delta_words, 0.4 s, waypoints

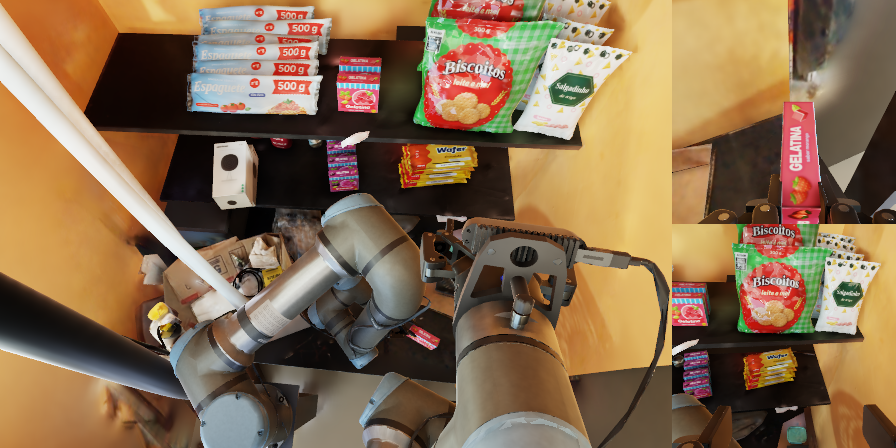R 162 438 177, 24 58 78, 97 -11 -22, 88. L 175 1208 169, 67 63 -39, -50 0 -87, 25. Camera 1462, -5 92 40, 100 5 0

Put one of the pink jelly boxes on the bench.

L right 16 down 116 near 38 cw 2 close 1
